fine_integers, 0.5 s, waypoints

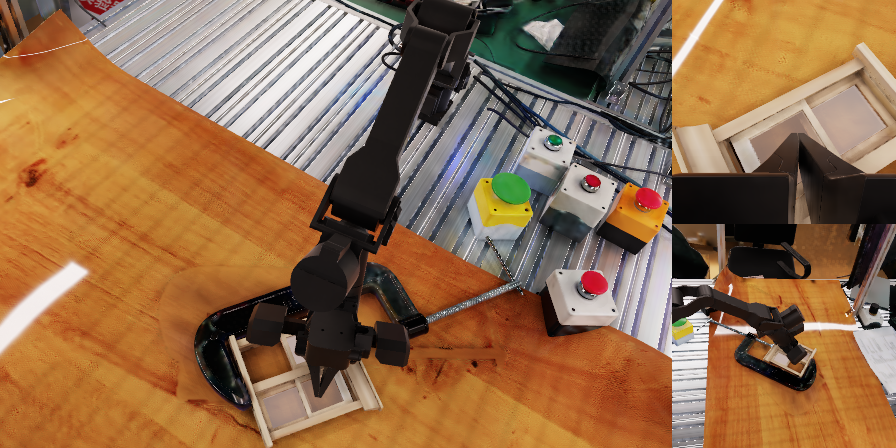R 575 103 26, 55 24 -80, 40 -92 -1, 0. Camera 824 176 691, -57 -22 -79, -50 86 12
57537,10261,2612,-28027,-5774,-9254,0

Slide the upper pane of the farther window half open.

58390,9606,2419,-28031,-5667,-9076,0
